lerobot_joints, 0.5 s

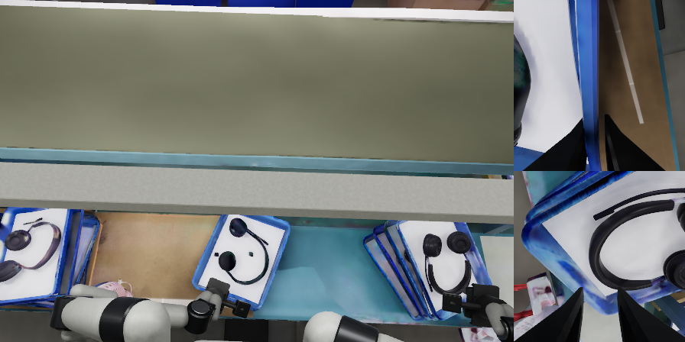R joints -44 104 -80 -74 -6 -39 -15, 179 -604 234, 33 2 -95, 94 -8 32, 30. L joints -28 53 -98 -128 -38 62 -29, 192 82 53, 19 -8 -98, -92 33 -21, 14. Camera 61 -23 1298, 42 -1 -91, 2 -100 1
{"right_j1.pos": -44.1, "right_j2.pos": 104.3, "right_j3.pos": -79.6, "right_j4.pos": -73.8, "right_j5.pos": -6.4, "right_j6.pos": -39.4, "right_j7.pos": -14.7, "right_grip.pos": 33, "left_j1.pos": -27.9, "left_j2.pos": 52.9, "left_j3.pos": -98.4, "left_j4.pos": -127.8, "left_j5.pos": -37.6, "left_j6.pos": 61.6, "left_j7.pos": -28.9, "left_grip.pos": 15}

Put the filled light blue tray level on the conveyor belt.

{"right_j1.pos": -45.8, "right_j2.pos": 107.0, "right_j3.pos": -79.5, "right_j4.pos": -75.1, "right_j5.pos": -5.9, "right_j6.pos": -41.3, "right_j7.pos": -17.6, "right_grip.pos": 35, "left_j1.pos": -31.9, "left_j2.pos": 52.5, "left_j3.pos": -78.2, "left_j4.pos": -118.1, "left_j5.pos": -27.8, "left_j6.pos": 50.0, "left_j7.pos": -37.2, "left_grip.pos": 0}
